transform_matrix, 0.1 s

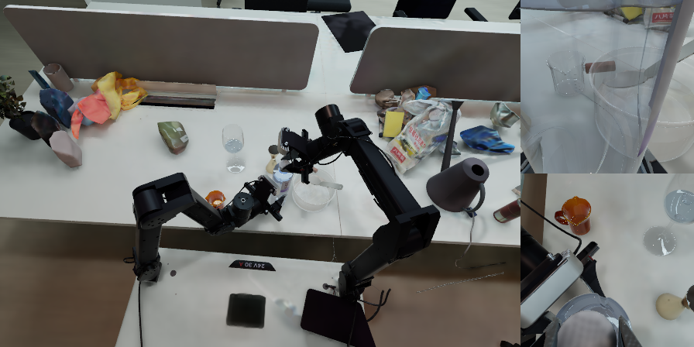R 284 -80 236, 1 70 -71, 100 -2 -1, 32. L 278 -74 89, 70 -68 -22, -70 -72 0, 55. Camera -161 -26 897, 53 2 -85, 7 -100 2
right matrix: 0.015 1.000 0.007 0.284 0.711 -0.016 0.703 -0.080 0.703 -0.005 -0.711 0.236; gripper: 0.032
left matrix: 0.155 -0.696 0.701 0.278 -0.155 -0.718 -0.679 -0.074 0.976 -0.004 -0.219 0.089; gripper: 0.055

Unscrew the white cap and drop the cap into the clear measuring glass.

right matrix: 0.019 1.000 0.007 0.286 0.713 -0.019 0.701 -0.081 0.701 -0.008 -0.713 0.251; gripper: 0.018
left matrix: 0.154 -0.696 0.701 0.278 -0.155 -0.718 -0.679 -0.074 0.976 -0.004 -0.218 0.089; gripper: 0.040
